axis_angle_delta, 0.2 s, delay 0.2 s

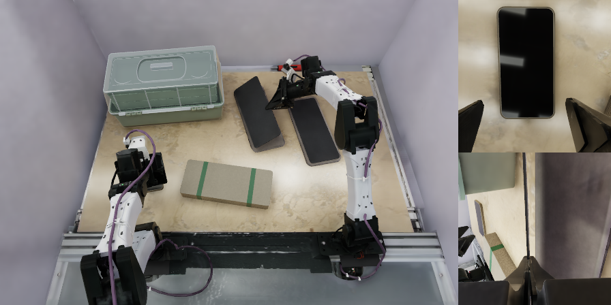R 493 -90 87, 17 84 -52, 13 -54 -83, 2. L 233 342 66, 66 12 -74, 17 -99 0, 92. Camera -177 51 966, 48 1 -88, -3 -100 -3

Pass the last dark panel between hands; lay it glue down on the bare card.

right position: 0.3 -0.1 -1.3; rotation: -0.44 0.54 -0.72 0.4; gripper: 0.0
left position: 0.0 0.0 0.0; gripper: 9.3
